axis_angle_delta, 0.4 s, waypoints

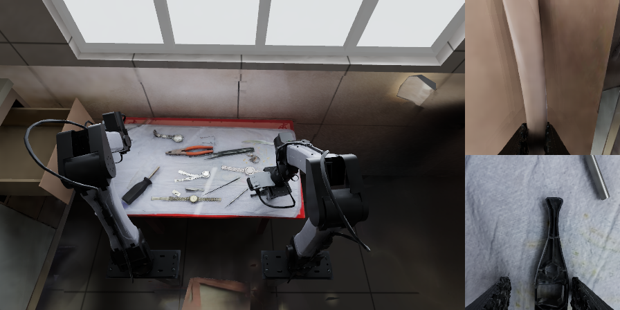R 235 -160 15, -10 25 -96, 96 27 -3, 44. L 356 500 72, -1 93 -36, -5 -36 -93, 13. Camera -117 -25 856, 51 -1 -86, 0 -100 1

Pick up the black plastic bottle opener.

right position: 0.2 -0.1 -0.4; rotation: -0.11 0.99 0.00 0.8; gripper: 0.0
left position: 0.3 0.1 0.3; rotation: 0.00 -0.96 0.26 1.3; gripper: 3.4
